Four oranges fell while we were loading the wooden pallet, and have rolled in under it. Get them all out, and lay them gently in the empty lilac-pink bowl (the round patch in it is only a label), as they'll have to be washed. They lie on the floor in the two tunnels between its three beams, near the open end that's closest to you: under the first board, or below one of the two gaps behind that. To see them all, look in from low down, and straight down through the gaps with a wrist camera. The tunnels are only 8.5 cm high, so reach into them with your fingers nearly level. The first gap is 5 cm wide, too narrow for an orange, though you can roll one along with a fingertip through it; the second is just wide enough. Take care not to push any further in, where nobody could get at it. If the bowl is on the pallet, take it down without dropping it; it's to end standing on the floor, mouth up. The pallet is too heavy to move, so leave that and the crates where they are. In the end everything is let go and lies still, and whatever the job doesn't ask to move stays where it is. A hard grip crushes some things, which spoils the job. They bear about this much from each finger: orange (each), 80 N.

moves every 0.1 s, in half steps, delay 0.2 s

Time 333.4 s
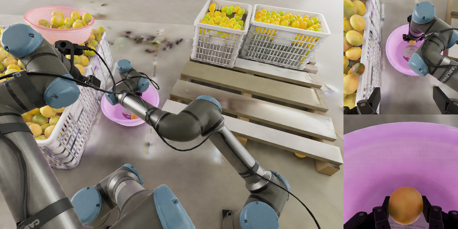C551 R441715462501597524600501492055 L419621383503587549600501494088

R502504502500500500516
R502502502500500500512
hold
hold
hold
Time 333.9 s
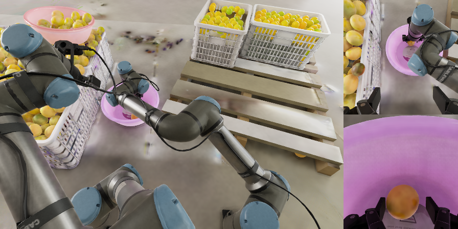C551 R441717462501597524600501492071 L419621383503587549600501494088

hold
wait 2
R500486498
R500472496
R499434492
R497400488
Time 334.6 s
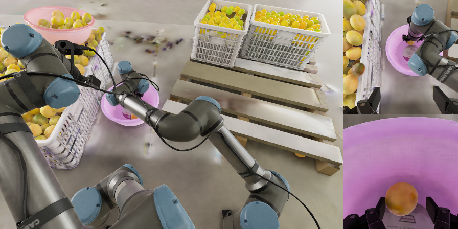C551 R442716462502597523600500492071 L419621383503587549600501494088

R514400483521510490517
R536420479540522480517
R581432462565532468516
R612424451573536463500
R641430441573532461500
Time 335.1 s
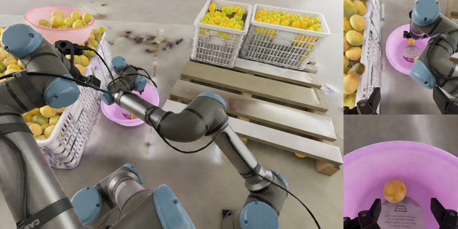C551 R446700458512592538598494483086 L419621383503587549600501494088

R643434443567526464500
R649446442559518464500
R649448442555516467500
R651454444549510469500
R651456444548506471500
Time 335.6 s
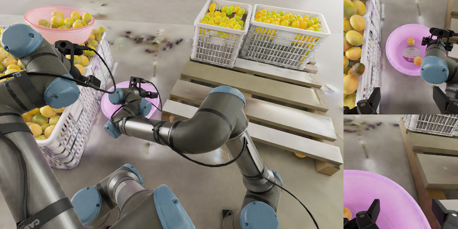C551 R478686446547552571588482456087 L419621383503587549600501494088

R652462446548500471500
R652466448550496473500
R652470448550490475500
R654470448550486477500
R654472446546484480500
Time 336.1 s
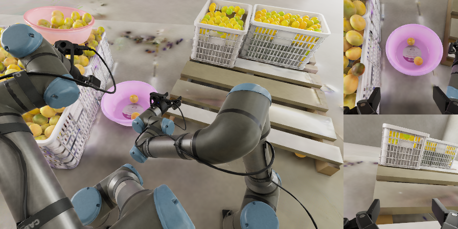C551 R516677432555505584583482447087 L419621383503587549600501494088

R653476442542484480500
R651482440535482483500
R653488440529480485500
R651492440521476490500
R651496438515476493500
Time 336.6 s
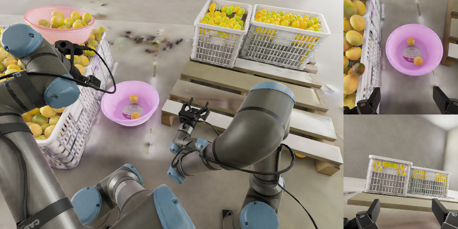C551 R551673419541471587587484454087 L419621383503587549600501494088

R649500434510476495500
R648504432506476495500
R646510426500478498500
R646512424496480500500
R641518419490486503500
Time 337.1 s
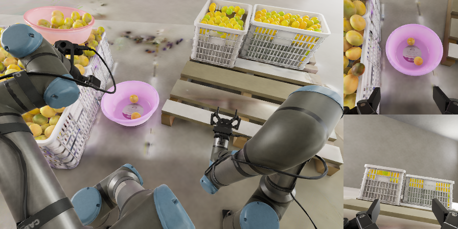C551 R582673406524463590593483468087 L419621383503587549600501494088

R641522415486488503500
R634528407484494505500
R632530403483498508500
R623538398481504510500
R621540394479508510500
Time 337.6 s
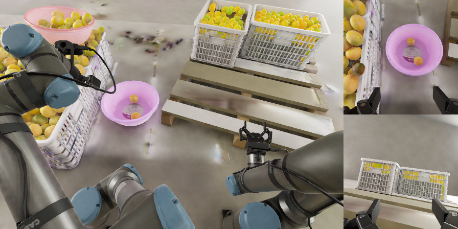C551 R617679385516473595596483479087 L419621383503587549600501494088

R614548391477514512500
R612550387475518514500
R610560389471524517500
R611566393472526519500
R612578407468528523500
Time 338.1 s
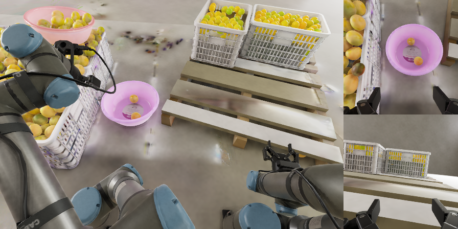C551 R641689362527492596595488472087 L419621383503587549600501494088

R613588415466530525500
R610594448463526530500
R606598472463524532500
R586576520474514526500
R567556546485508515500
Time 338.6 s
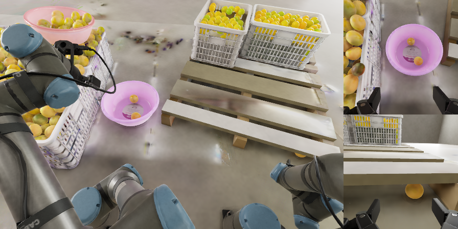C551 R669710344546528584588497453087 L419621383503587549600501494088

R539528555498502504500
R528514544504500500500
R512502523
R505500512
hold
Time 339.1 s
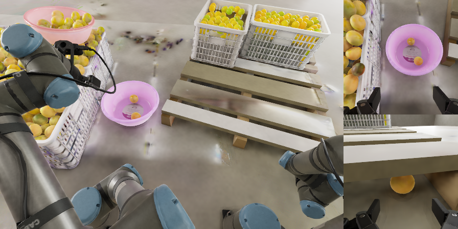C551 R679718352547535581586500450087 L419621383503587549600501494088

hold
R503504512502500500492
R508508521504500498492
R518512545506500497493
R525512556506500497500
R530508562
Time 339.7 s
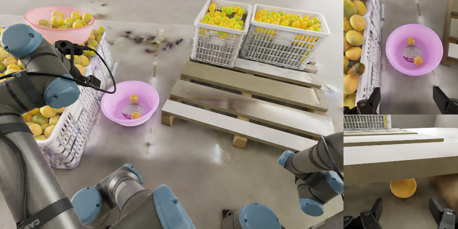C551 R680719356547532582587500450080 L419621383503587549600501494088

R529506552504500498500
R522504540
R517504531
R510502517500500500460
R505500508500500500460
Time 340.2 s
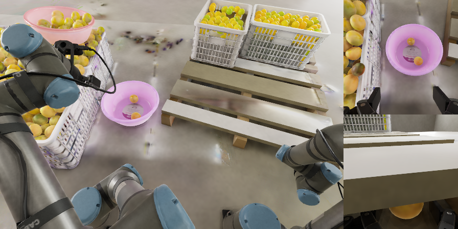C551 R686721367548529583587500450080 L419621383503587549600501494088

R500500502500500500460
R498500502500500500460
R500500502500500500460
R500500500500500500460
R500500500500500500460
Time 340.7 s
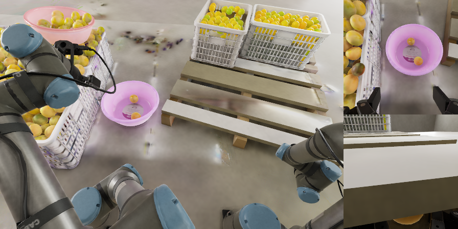C551 R687721369548529583587500450057 L419621383503587549600501494088

hold
R493496487
R485492473
R469488445496500502490
R457486428494500503490
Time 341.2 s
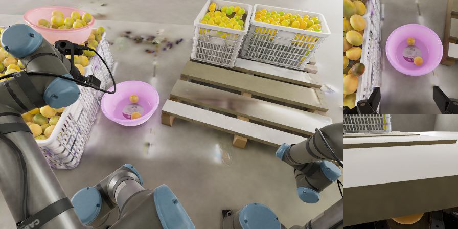C551 R686721366548530583586500450057 L419621383503587549600501494088

R443486401487500507490
R436486389483500510490
R437472403479498512490
R441460425479496512490
R416436464477486514490
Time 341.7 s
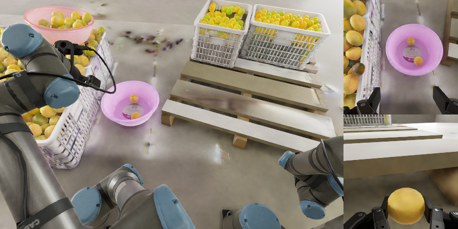C551 R674718346546541579587500450057 L419621383503587549600501494088

R388420484476476518490
R354418524476464520490
R341430543476460520490
R333446564480456518490
R336450567482456518490
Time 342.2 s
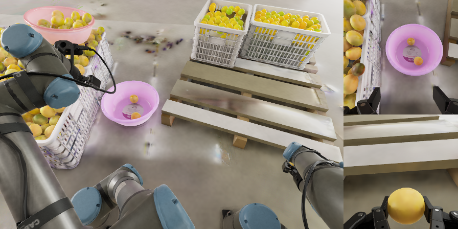C551 R647702344522561576595505468057 L419621383503587549600501494088

R334458574485454515490
R334462578485454513490
R335468580487456511490
R335468580489458509490
R335472580491460507490
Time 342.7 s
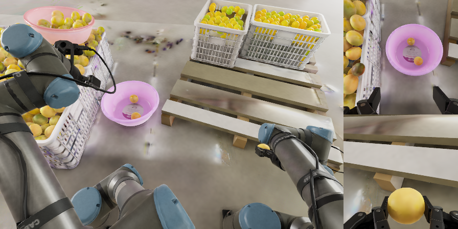C551 R613694359491571570599514499057 L419621383503587549600501494088

R335474580492460505490
R335478580494464505490
R334480578496464502490
R334482578496468502490
R332482578498468500490
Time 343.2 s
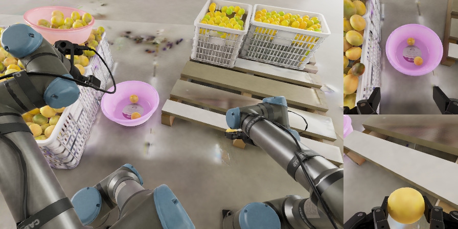C551 R571687379465574557593520530057 L419621383503587549600501494088

R332484578500472502490
R332486578502472500490
R334490576502474500490
R332492576502474498490
R332494574504476500490
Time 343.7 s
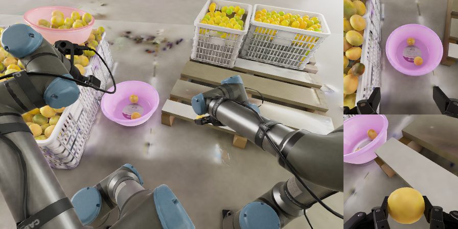C551 R533684397453574548583520551057 L419621383503587549600501494088

R330496576506476499490
R332502574508478499490
R332506576508478497490
R332514574508480497490
R332518574508480497490
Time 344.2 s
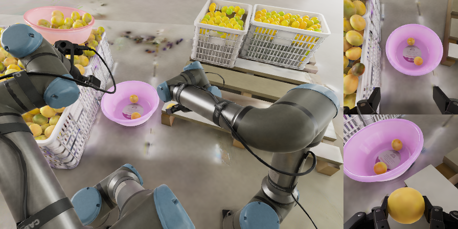C551 R494683414445573542573517566057 L419621383503587549600501494088

R334528572510482497490
R336534573512482497490
R340550571514482495490
R342562571513484493490
R357578563513486491490
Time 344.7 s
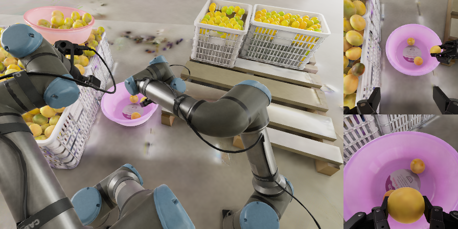C551 R456690431441571539562509578057 L419621383503587549600501494088

R371584558511490491490
R406586545508494495490
R427580535
R454572524
R460564522
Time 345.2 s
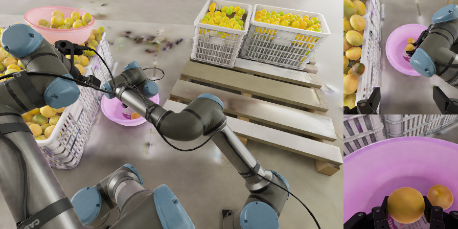C551 R431706443442571540557500582057 L419621383503587549600501494088

R475548514
R483536510
R494518503500500500516
R496510502500500500516
R500502500500500500516
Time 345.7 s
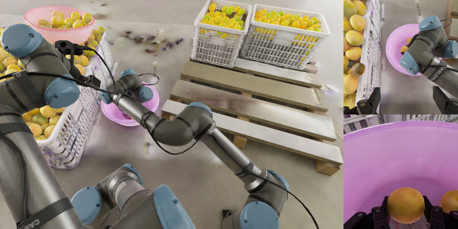C551 R424718447442571540557500582057 L419621383503587549600501494088

R498498500500500500513
hold
hold
hold
hold
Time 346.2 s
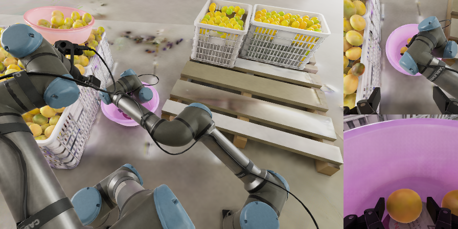C551 R424718447442571540557500582073 L419621383503587549600501494088

R506488497
R509474493
R521436486
R528406481
R552400471499500506514
R569414463495500511514
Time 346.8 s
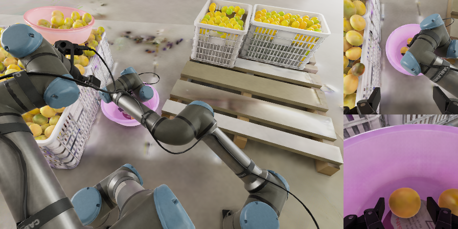C551 R426712445442571540557500582073 L419621383503587549600501494088

R599424447495504513514
R616426435497510510500
R631436420502518504500
R631442418506524499500
R632460411508532497500
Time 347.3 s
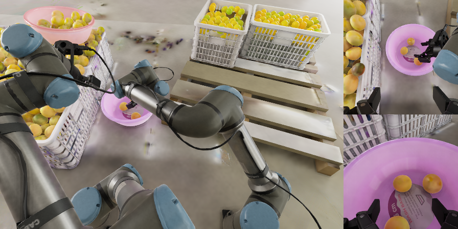C551 R446695433439568540560506580087 L419621383503587549600501494088

R632474409506536497500
R634498409506540499500
R634510411504542502500
R635530415506544503500
R635540421507546505500
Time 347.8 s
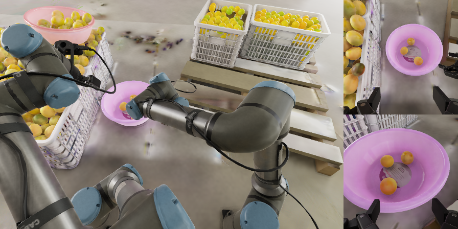C551 R480690411455567560581502559087 L419621383503587549600501494088

R636556431509546507500
R637562441511548509500
R636572453515548507500
R637576463519550506500
R629582486526554502500
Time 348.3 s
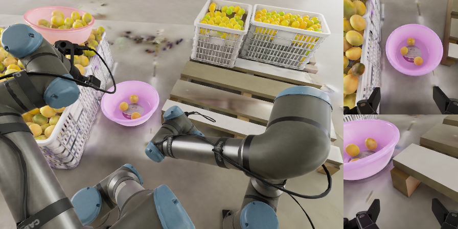C551 R508701397475561575596503529087 L419621383503587549600501494088

R621588501532558497500
R583570530535550493500
R553550549535540493500
R524522566530520493500
R518510569524508496500
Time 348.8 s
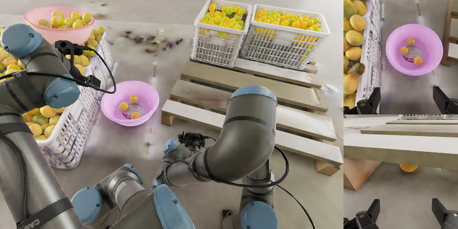C551 R534719398513539591599500486087 L419621383503587549600501494088

R515500573520500496500
R513500575520500496500
R512500563514500497500
R509500551510500497500
R505500528
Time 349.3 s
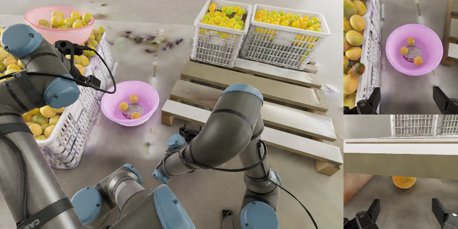C551 R538720413517524596598500482087 L419621383503587549600501494088

R501502512
hold
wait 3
R503498512502500500492
R504496522504500500492
R507496537506500499493
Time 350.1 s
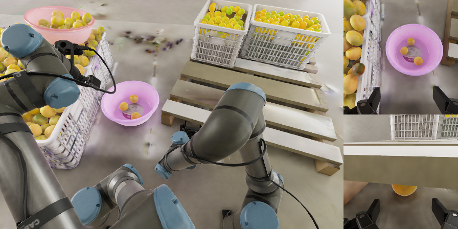C551 R538720418517520596598500482087 L419621383503587549600501494088

R508498543506500499500
R508500545
R508502539
R505502534502500500500
R507502530
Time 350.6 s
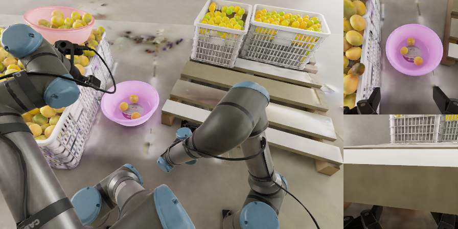C551 R540720427517517597598500482080 L419621383503587549600501494088

R504500522
R504500518
R501500510500500500460
R500500504500500500460
R500500500500500500460
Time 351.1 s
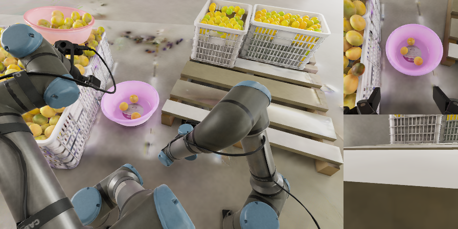C551 R541720432518516597598500482079 L419621383503587549600501494088

R500500500500500500460
R500500500500500500460
R500500500500500500460
R500500500500500500460
R497500488
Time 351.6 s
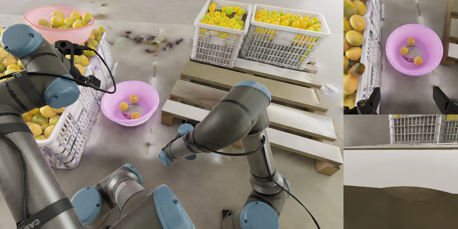C551 R541720432518516597598500482054 L419621383503587549600501494088

R496500478
R492498459
R491500449496498500490
R488500431494498501490
R487498421490498501490
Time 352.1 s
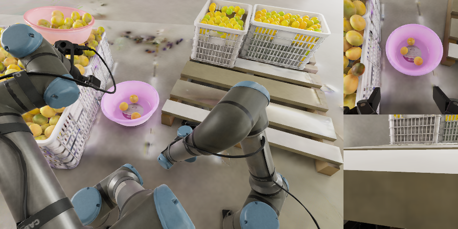C551 R540720426518516597598500482054 L419621383503587549600501494088

R483496407486500501490
R483494401482500504490
R483494405480500504490
R484494411478500504490
R485488423476496506490
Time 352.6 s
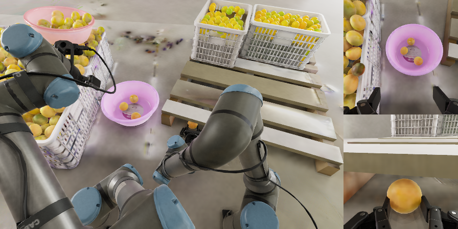C551 R537720407517526595599500483053 L419621383503587549600501494088

R483482429475490510490
R462450457471472517490
R438424478468456519490
R406400509471450515490
R390402522477454508490
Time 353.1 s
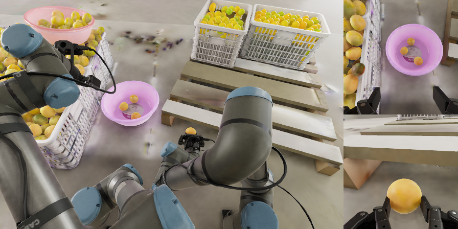C551 R531715392504546589600504493053 L419621383503587549600501494088

R376406544484460499490
R376412552487462495490
R376422568491462491490
R379432578491462489490
R380446589493462489490
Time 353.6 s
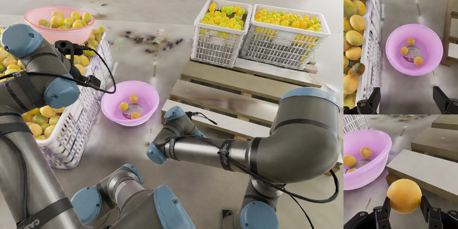C551 R502692401472561574595508529053 L419621383503587549600501494088

R380454593493460487490
R381478599495460486490
R383494603493460485490
R395540600491466485490
R404568595486472483490
